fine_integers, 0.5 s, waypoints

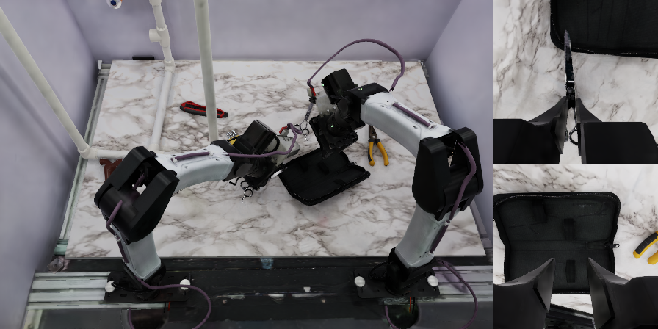R 340 -171 98, 24 12 -96, 44 -90 0, 43. L 272 15 59, 31 -49 -82, -84 -54 1, 11. Camera -193 82 942, 50 -2 -86, -2 -100 1
33956,-17135,9797,-29745,-6835,-3978,4251,27194,1477,5898,24028,-13166,7599,1139

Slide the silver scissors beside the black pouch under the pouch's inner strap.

33949,-17138,9814,-29744,-6835,-3983,4171,25412,925,8241,19396,-17036,7053,524
